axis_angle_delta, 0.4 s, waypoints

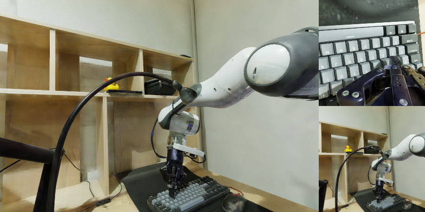R 700 -33 62, -24 40 -88, 17 91 37, 0. Camera 239 328 370, 82 -57 7, -57 -82 -5

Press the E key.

position: 0.0 0.1 -0.1
